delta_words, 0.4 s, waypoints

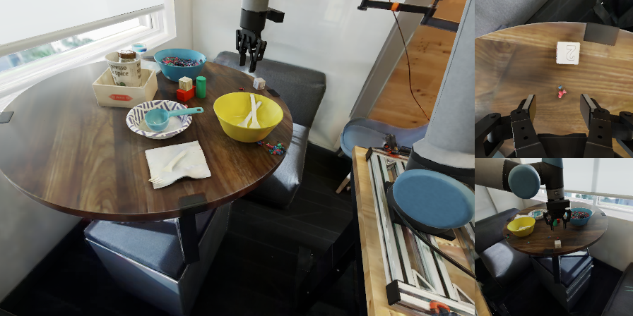R 62 273 771, 0 100 0, 53 -1 -85, 50. Camera 357, 7 67 74, 99 -11 0

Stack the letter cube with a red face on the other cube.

R right 56 down 4 away 15 cw 9 open 1
